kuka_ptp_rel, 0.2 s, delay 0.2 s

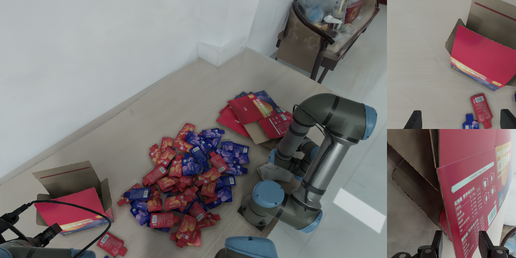R joints -167 -129 -142 55 118 -109, 109 -805 50, 64 -58 -50, 37 -34 87, 44. L joints -45 -54 -109 -85 72 41, 377 369 421, 48 0 -87, 0 -100 0, 88. Camera -26 174 1097, 42 -46 -78, -73 -68 0

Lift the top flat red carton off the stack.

R: PTP_REL {A1 1.02, A2 0.02, A3 0.77, A4 -0.47, A5 -0.83, A6 0.66}
R: GRIP(43.7)
